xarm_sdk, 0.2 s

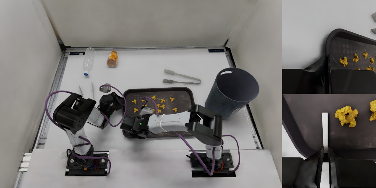R 140 71 21, 43 15 -89, -25 -93 -27, 8. L 344 143 21, 86 -30 -41, 3 -79 62, 7. Camera -179 21 945, 52 2 -86, 0 -100 -2
right.set_servo_cartesian([139.6, 70.7, 21.1, -162.9, -21.0, -21.4])
right.set_gripper_position(75)
left.set_servo_cartesian([344.2, 142.7, 21.1, 123.9, -42.1, 46.8])
left.set_gripper_position(72)

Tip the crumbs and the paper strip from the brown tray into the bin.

right.set_servo_cartesian([142.6, 27.6, 23.1, -166.1, -22.7, -9.0])
right.set_gripper_position(0)
left.set_servo_cartesian([342.9, 142.2, 16.7, 124.7, -41.9, 45.8])
left.set_gripper_position(0)
